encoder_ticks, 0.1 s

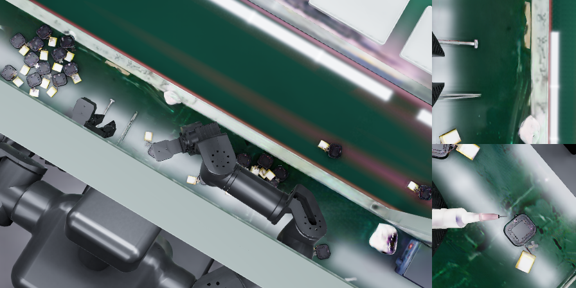R joints -54 -35 89 -120 21 38 79, 276 -5 85, -13 11 -98, 66 75 0, 19. L joints -1 93 -64 -152 90 -2 60, 204 241 110, 37 0 -93, 0 -100 0, 28. Camera 260 -113 1507, 4 3 -100, 50 -86 0
1436,1648,3060,684,2287,2476,2948,19,2037,3108,1322,313,3076,2021,2733,28

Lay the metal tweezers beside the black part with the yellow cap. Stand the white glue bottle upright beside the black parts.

1468,1612,2994,740,2179,2349,2911,0,2037,3108,1322,313,3076,2021,2733,29
